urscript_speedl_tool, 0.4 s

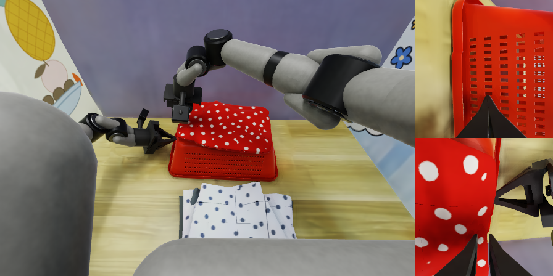R -79 403 491, -15 99 7, -99 -15 -1, 12. L -118 503 491, 82 43 38, 48 -88 -3, 0. Base. Camera 548, 0 71 70, 100 0 0

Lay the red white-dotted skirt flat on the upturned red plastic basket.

speedl(in_tool([0.005, 0.007, -0.015, 0.00, 0.03, 0.01]), a=5) # right
rq_move(172) # right
speedl(in_tool([0.002, -0.001, -0.023, 0.01, -0.01, 0.00]), a=5) # left
rq_move(212) # left
set_base([0.000, 0.000, 0.000])
